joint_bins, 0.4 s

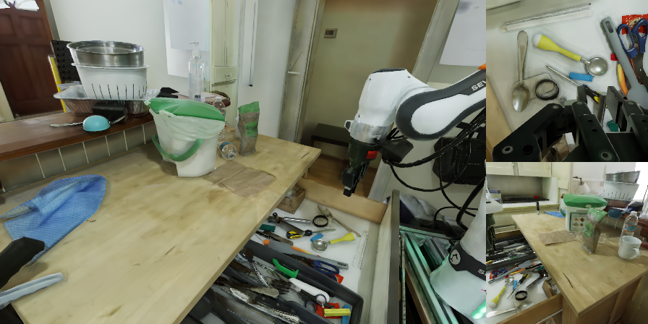R joints -6 -33 -21 -166 -17 135 17, 296 -133 45, 0 0 -100, 49 87 0, 28. Camera 465 538 423, 22 -87 -45, -96 -27 6

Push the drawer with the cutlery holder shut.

173 122 164 121 158 128 164 79
